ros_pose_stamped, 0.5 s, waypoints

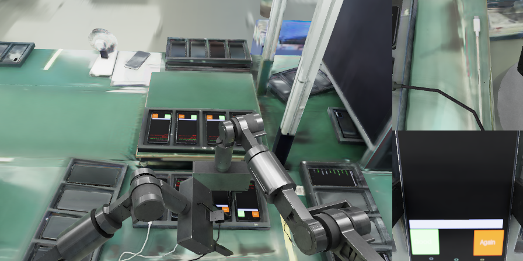R 582 -49 34, -1 -1 -100, 1 -100 1, 74. L 433 -58 108, 1 -64 -77, -100 1 -2, 94. Camera 23 47 914, 71 -2 -71, 0 -100 3
right_pose: {position: {x: 0.5819, y: -0.0489, z: 0.0341}, orientation: {x: 1.000, y: 0.003, z: -0.006, w: 0.004}}
right_gripper: {position: 0.0736}
left_pose: {position: {x: 0.4326, y: -0.0577, z: 0.1084}, orientation: {x: 0.661, y: -0.669, z: 0.245, w: 0.236}}
left_gripper: {position: 0.0939}

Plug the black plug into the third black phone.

right_pose: {position: {x: 0.5826, y: -0.0479, z: 0.0354}, orientation: {x: 1.000, y: 0.000, z: -0.005, w: 0.004}}
right_gripper: {position: 0.0619}
left_pose: {position: {x: 0.4324, y: -0.0576, z: 0.1082}, orientation: {x: 0.661, y: -0.669, z: 0.245, w: 0.235}}
left_gripper: {position: 0.0940}
